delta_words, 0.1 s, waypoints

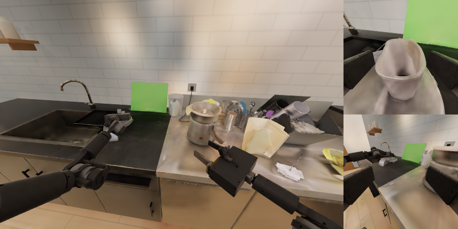R 137 344 335, -62 9 78, 78 0 63, 86. L -400 446 805, -17 34 92, 98 0 18, 86. Base. Head 11 28. Camera 544, 0 48 88, 100 -1 0

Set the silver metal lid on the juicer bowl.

R right 0 tipaway 0 L left 1 down 3 away 2 tipaway 1 B500500500
